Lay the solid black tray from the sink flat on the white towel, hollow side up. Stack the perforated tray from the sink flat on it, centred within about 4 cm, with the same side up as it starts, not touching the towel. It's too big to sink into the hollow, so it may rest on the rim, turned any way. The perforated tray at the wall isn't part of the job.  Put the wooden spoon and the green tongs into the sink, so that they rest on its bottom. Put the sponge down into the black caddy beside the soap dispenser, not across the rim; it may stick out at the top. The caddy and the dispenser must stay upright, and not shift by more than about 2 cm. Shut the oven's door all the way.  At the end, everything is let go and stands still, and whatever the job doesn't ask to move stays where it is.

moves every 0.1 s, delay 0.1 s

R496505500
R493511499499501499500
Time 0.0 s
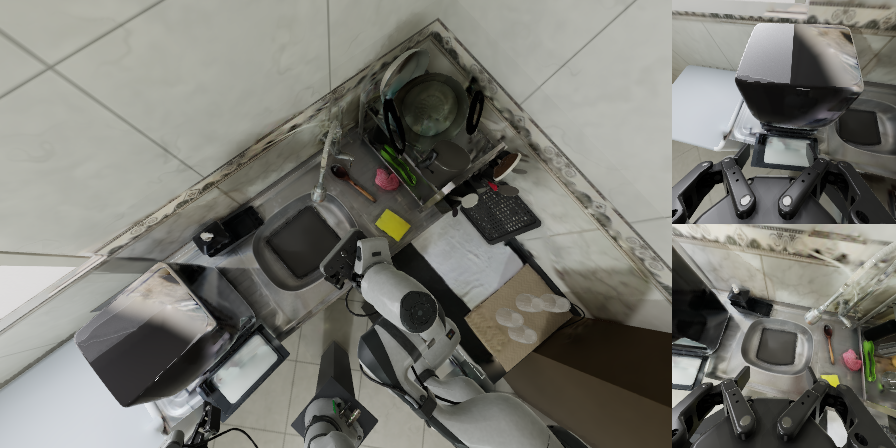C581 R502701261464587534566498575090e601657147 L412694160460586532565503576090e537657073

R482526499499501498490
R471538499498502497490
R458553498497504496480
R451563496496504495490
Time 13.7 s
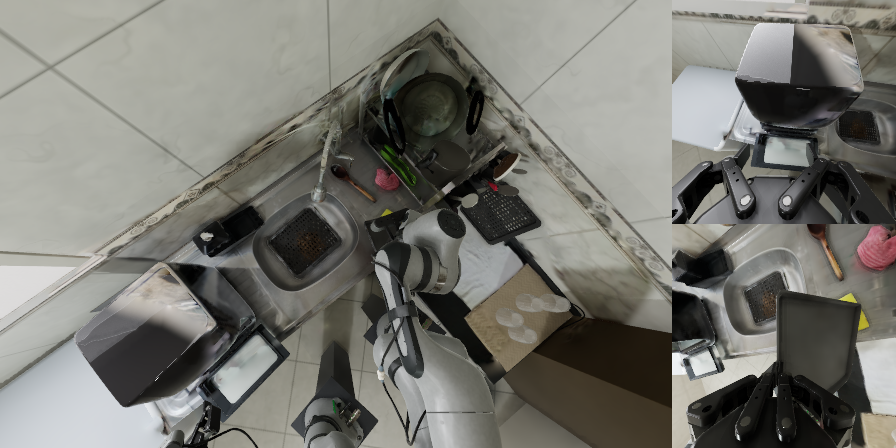C581 R537732258472595487588531535006e553639152 L412695160460586532565503576090e537657073

R579510478
R578511478
R577513477500497500495
R576515478499496501495
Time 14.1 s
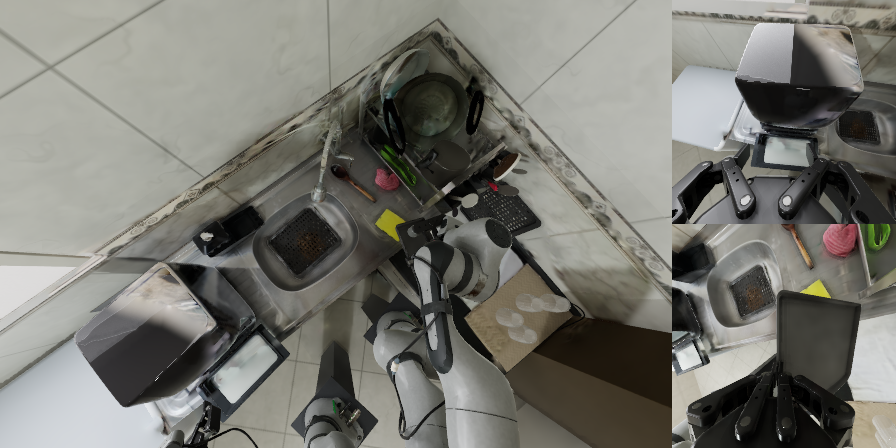C581 R563734255472595489589530535006e552639152 L412695160460586532565503576090e537657073

R575518479498495501495
R576520482497494501495
R578522487497493500495
R579524490496492500495
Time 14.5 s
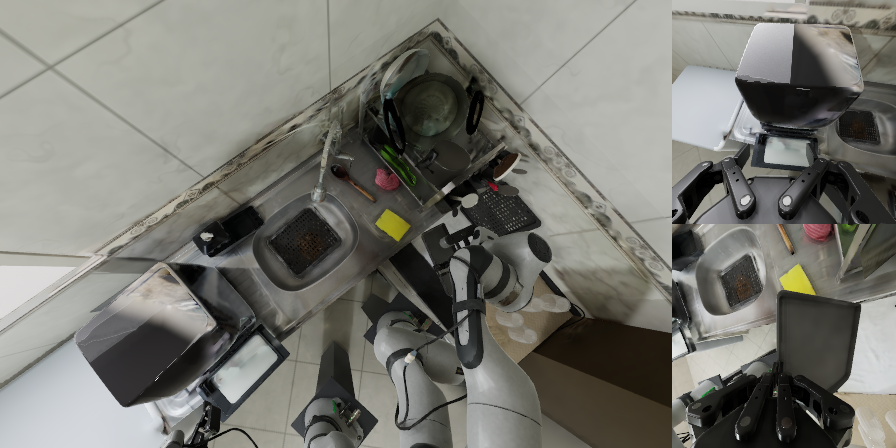C581 R585739249471595490587531538006e553637156 L412695160460586532565503576090e537657073

R579529492496492500495
R579533493496491500495
R576540494495490500495
R573546495495490499495
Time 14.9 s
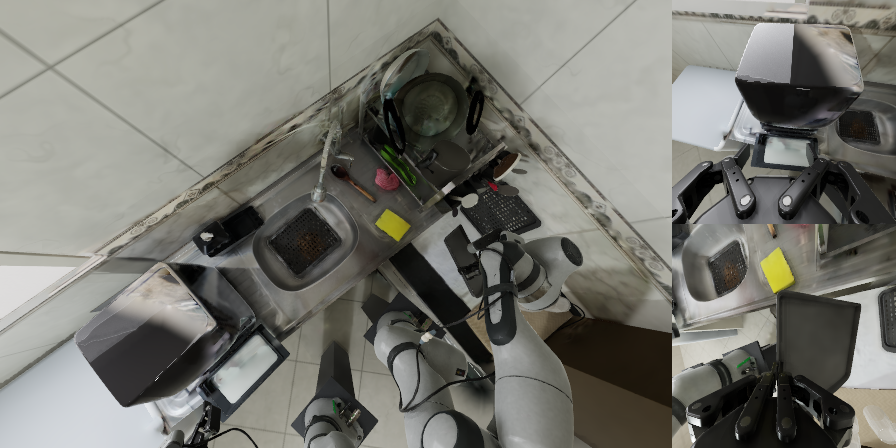C581 R608747247471595489585531543006e560632170 L412695160460586532565503576090e537657073

R567553498495489499495
R562558500494488499495
R550557503495489500495
R540553506496491501495
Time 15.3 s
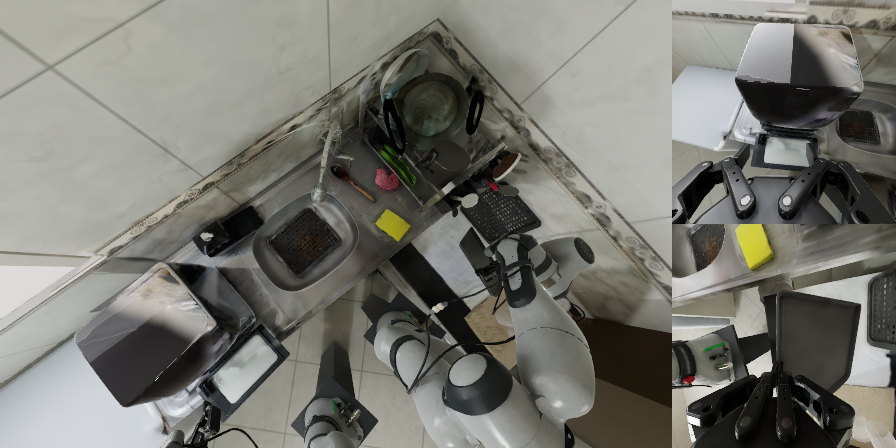C581 R629761246474595485581530550006e570630191 L412695160460586532565503576090e537657073

R527548506497493501495
R517544504497495501495
R501540498499497499495
R489537492502498497495
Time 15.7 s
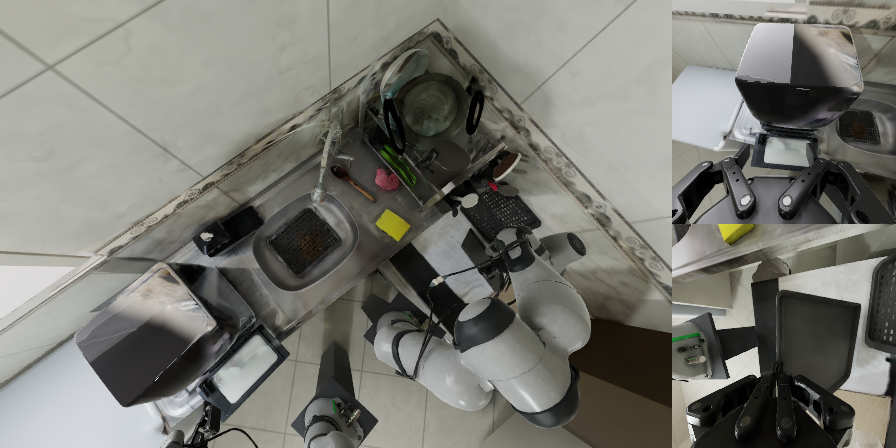C581 R638776247475595480578532554006e577633211 L412695160460586532565503576090e537657073

R476536486504499495495
R464537481507499495495
R457541477507499494495
R453543476508499494495
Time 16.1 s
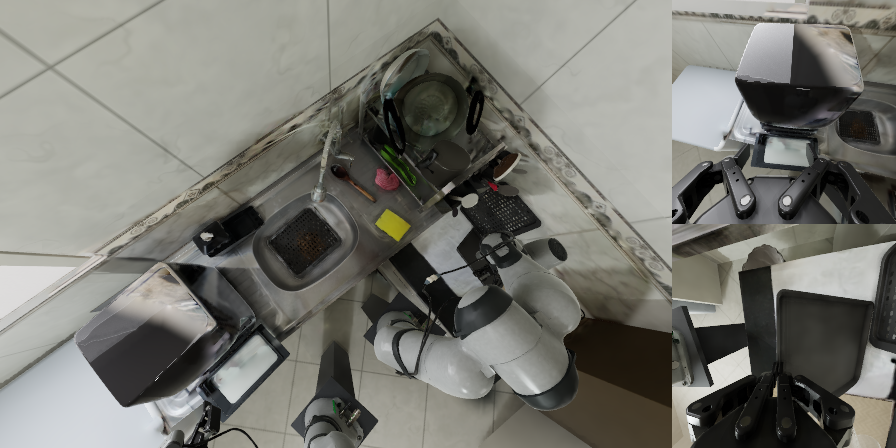C581 R637787244482597482579525556006e578635216 L412695160460586532565503576090e537657073

R456545479508500494495
R460548481508499494495
R468550482506499494495
R476552481504498494495
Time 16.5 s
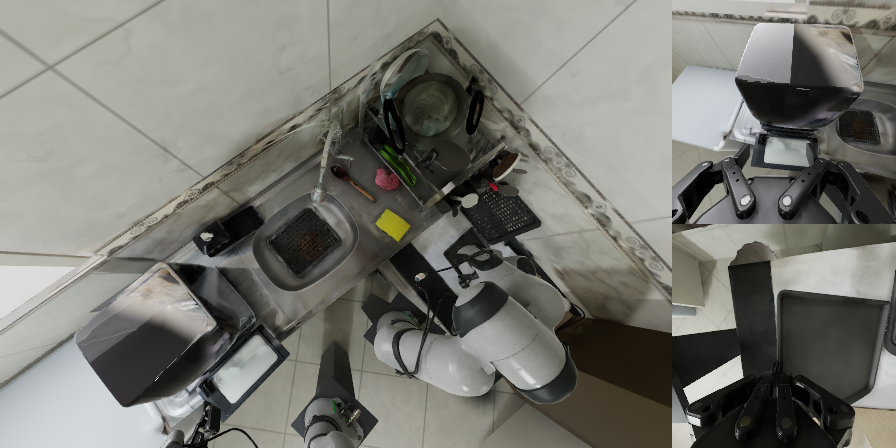C581 R628800241490599493582512556006e580637219 L412695160460586532565503576090e537657073

R484552482502498494495
R489550485502498495495
R491545487501499496495
R493541490502499498495
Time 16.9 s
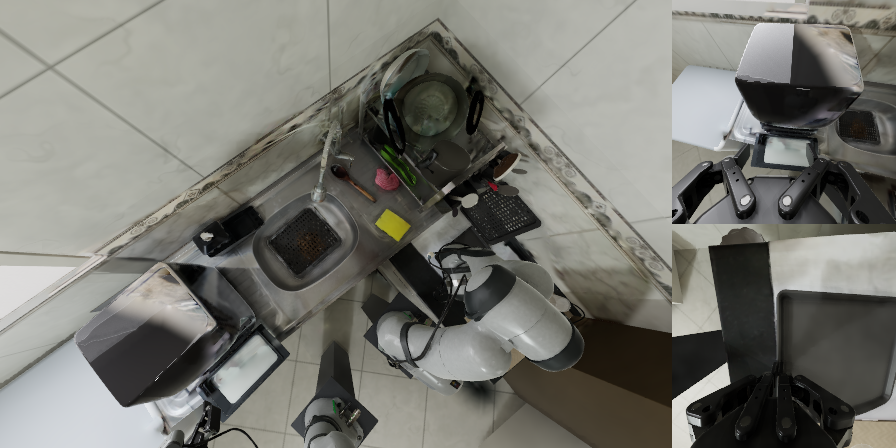C581 R624814238499600498581502558006e590644227 L412695160460586532565503576090e537657073

R493534492
R493529493
R493522494
R492516495
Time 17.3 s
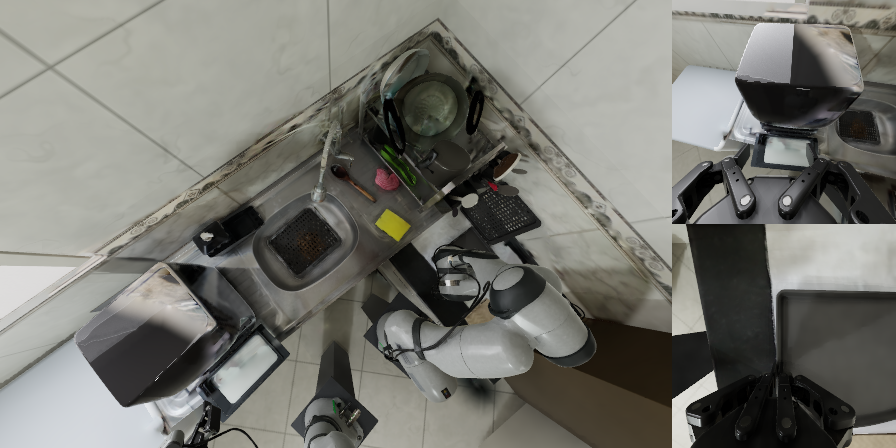C581 R624823237501600500582499557007e605653226 L412695160460586532565503576090e537657073

R491510495
R491506495
R491503494
R491502494
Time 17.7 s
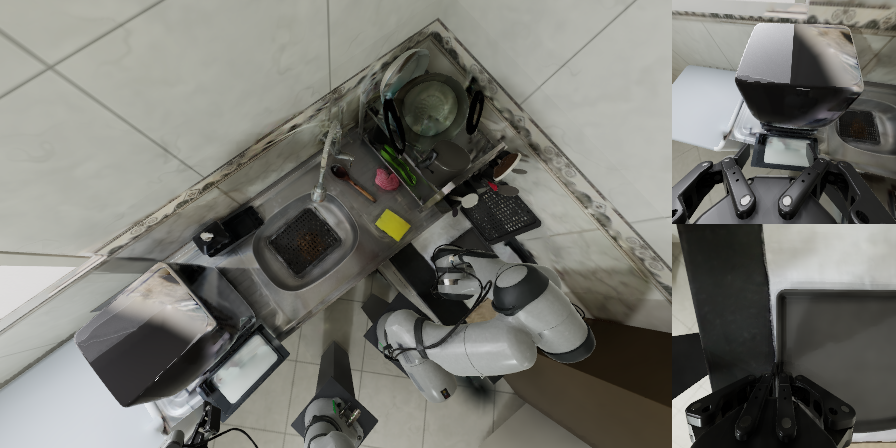C581 R624826237501600500582499557007e608656226 L412695160460586532565503576090e537657073

R491502494
R491502494
R491502494
R491501495
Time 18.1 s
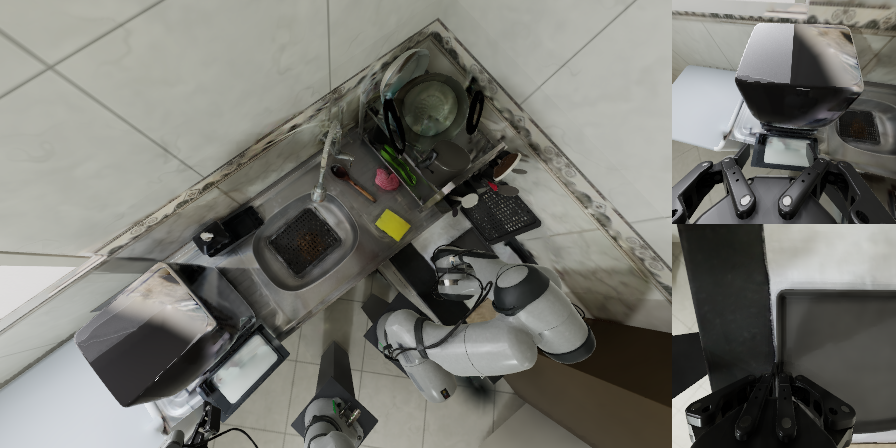C581 R625826237501600500582500558007e609657226 L412695160460586532565503576090e537657073

R491500496
R492500496
R493500497
R495500497
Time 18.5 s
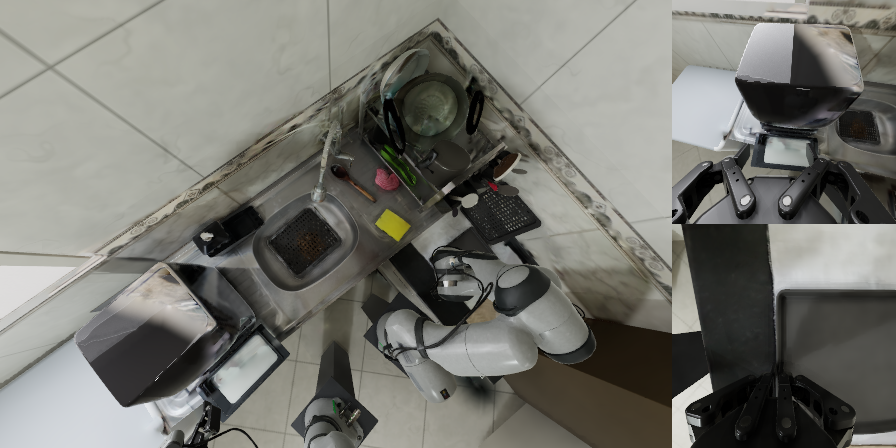C581 R624826236500600500581500559007e609657226 L412695160460586532565503576090e537657073

R496500498
R497500498
R497500498
R497500499
R497500499
R497500499
R497500499
R498500499
R498500499
R498500499
R498500499
R498500499
R498500499500501500519
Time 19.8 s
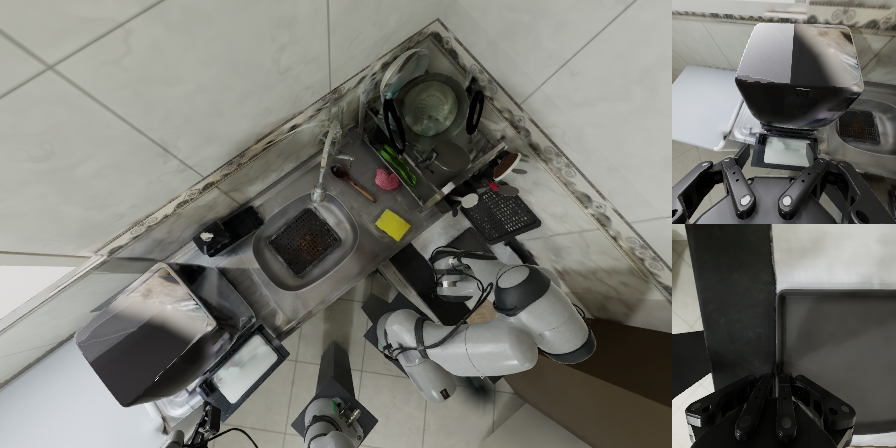C581 R623826236500600499581500559007e609657226 L412695160460586532565503576090e537657073

R498500499500501500519
R498500499500501500519
R502499501500501499508
R507498505
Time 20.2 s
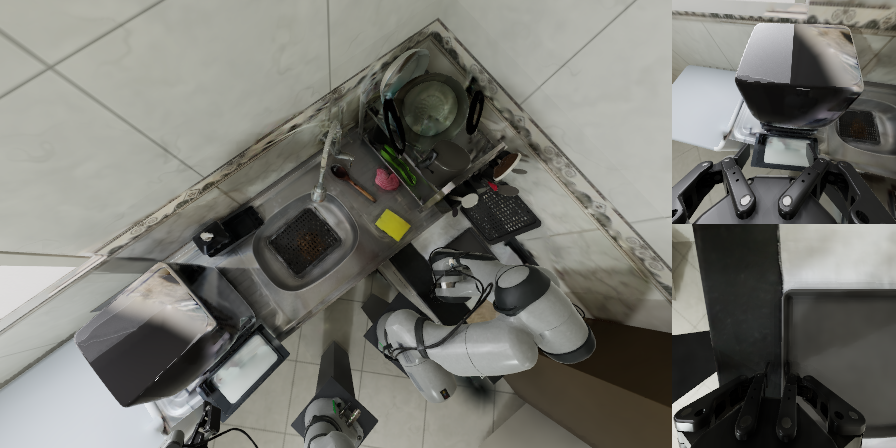C581 R621827235499600499581502559026e609657226 L412695160460586532565503576090e537657073

R507498505
R507498505
R507498505
R507498505
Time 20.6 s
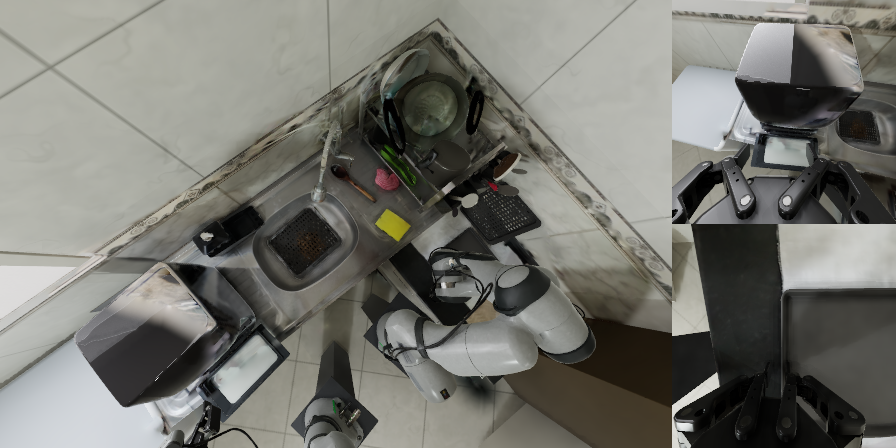C581 R621827235499600499581502558026e609657226 L412695160460586532565503576090e537657073

R506499504
R503499503
hold
hold
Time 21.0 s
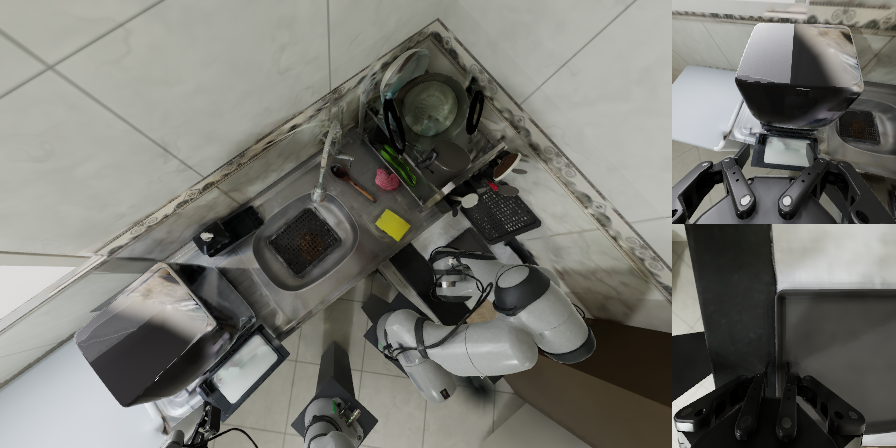C581 R622826236500600499581500558026e609657226 L412695160460586532565503576090e537657073

hold
hold
R500500498
R500500498
R501500498
R500500498
R500500498
R500500498
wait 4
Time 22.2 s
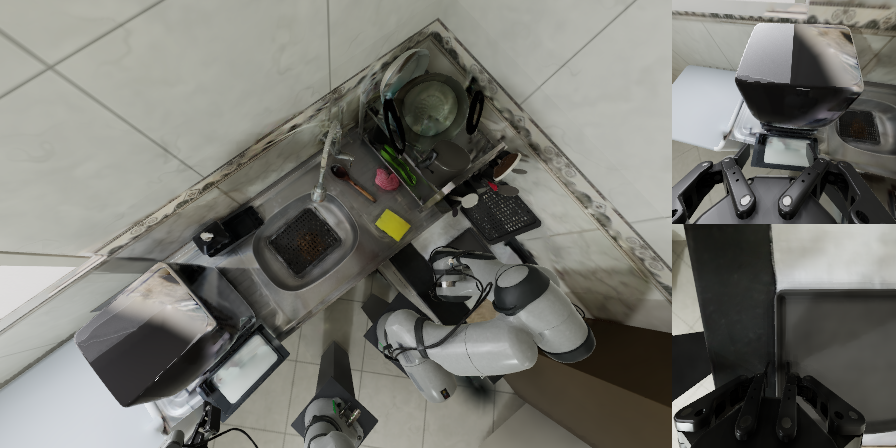C581 R622826236501600499581500558026e609657226 L412695160460586532565503576090e537657073

R500493499
R500486499
R498473501
R495459503499501501500
R489454506499503503500
R484452511499505504500
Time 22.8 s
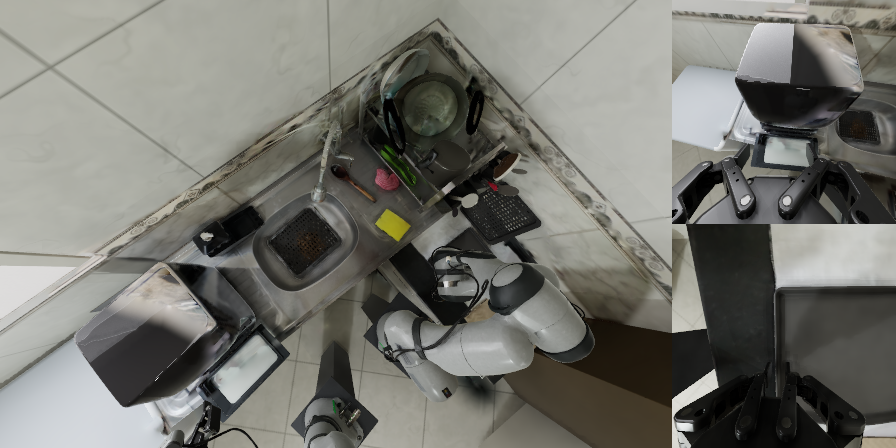C581 R624823235501600497582501558026e603653227 L412695160460586532565503576090e537657073

R478456516499506505505
R475461516498507506505
R471465517497509507508
R469467517495510507500
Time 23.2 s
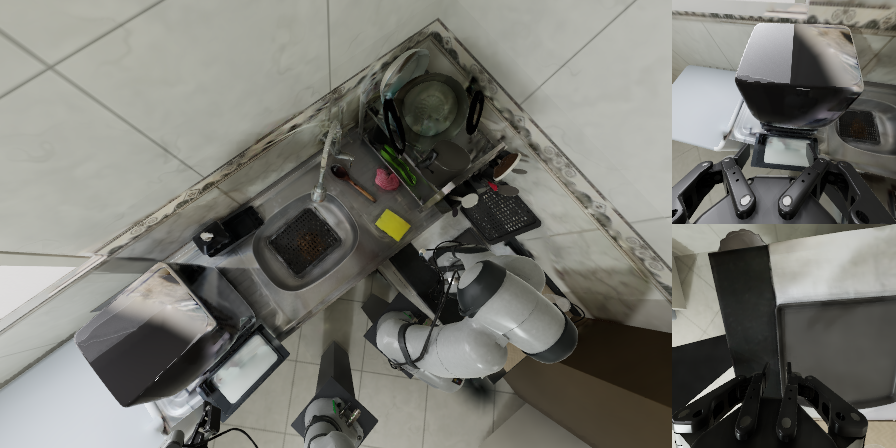C581 R620812239497600494585506552031e584643229 L412695160460586532565503576090e537657073

R465468517495511506506
R462469518496512505500
R459471518497513504505
R457473517497513503500
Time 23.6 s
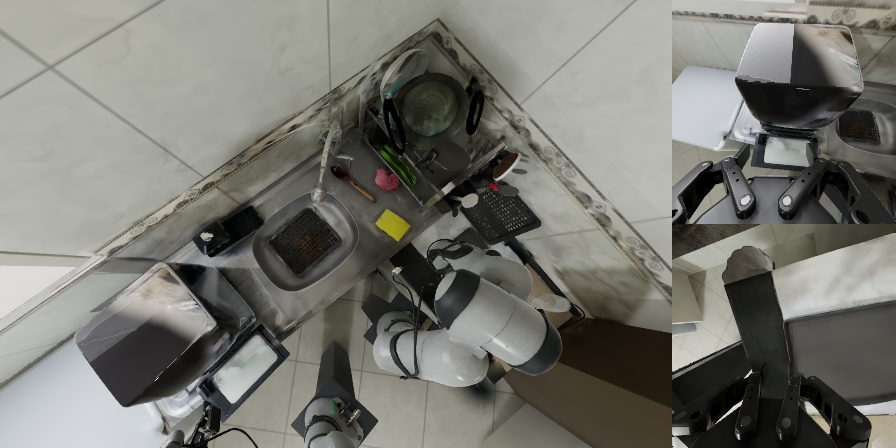C581 R611804245492599488591512541037e572637225 L412695160460586532565503576090e537657073

R456475516498513502500
R455476516498514500500
R454478516498514499500
R452478516498515498500
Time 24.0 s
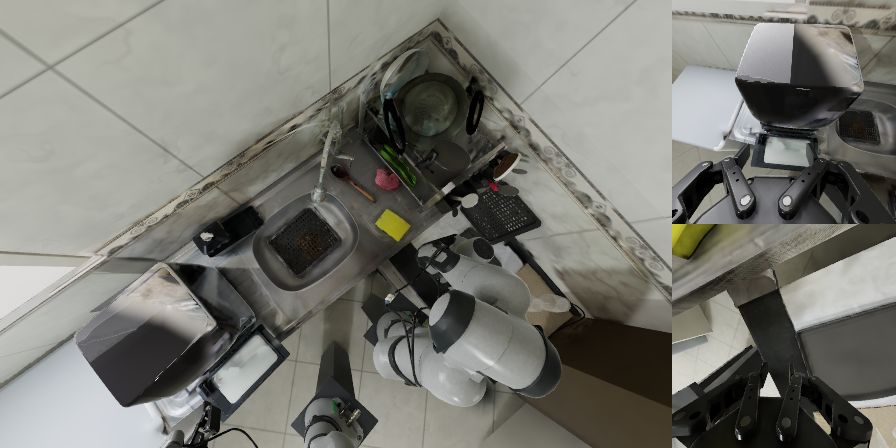C581 R599799249492598484596513527038e568633216 L412695160460586532565503576090e537657073

R450479517498515497500
R448479517497516496500
R443479518497517496500
R440478518497518495500
